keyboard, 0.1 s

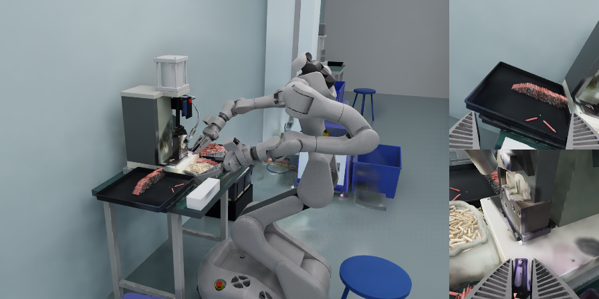R -162 767 2084, -60 60 -54, -68 -1 74, 24. L -90 645 1554, -86 38 35, 23 -33 92, 119. Camera 825, 0 34 94, 100 0 0

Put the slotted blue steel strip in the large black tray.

R> x8
